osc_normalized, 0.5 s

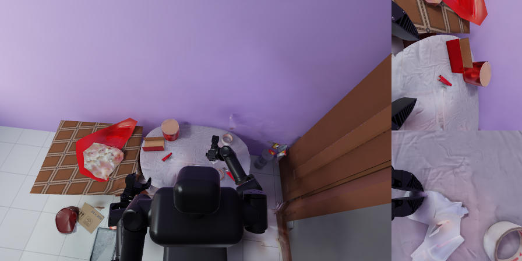R 442 -123 18, 17 -1 -99, -16 -99 -2, 9. L 270 332 167, 79 -22 -57, -27 -96 0, 94. Camera -89 12 1426, 48 -1 -88, 0 -100 1

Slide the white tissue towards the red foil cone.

[-0.007, 0.320, 0.003, -0.016, 0.000, -0.064, 1.00, 0.000, 0.000, 0.000, 0.000, 0.000, 0.000, -1.00]
